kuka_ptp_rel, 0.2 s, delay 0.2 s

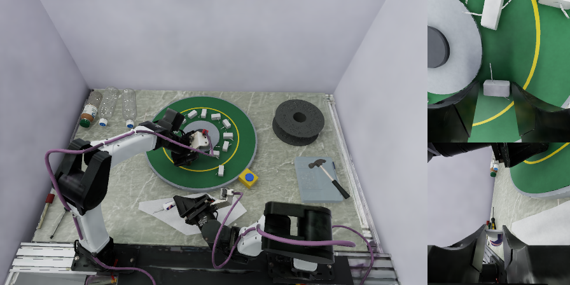R joints 80 102 25 69 48 75, 169 71 115, 84 53 -9, 12 -35 -93, 26. L joints -28 110 74 -29 23 49, 360 67 48, 17 -54 -83, -98 -16 -10, 53. Camera -104 -44 867, 54 2 -84, 3 -100 0

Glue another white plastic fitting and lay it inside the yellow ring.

R: GRIP(20.2)
L: PTP_REL {A1 -0.06, A2 -1.33, A3 3.96, A4 -5.33, A5 -0.20, A6 -0.80}
L: GRIP(54.3)
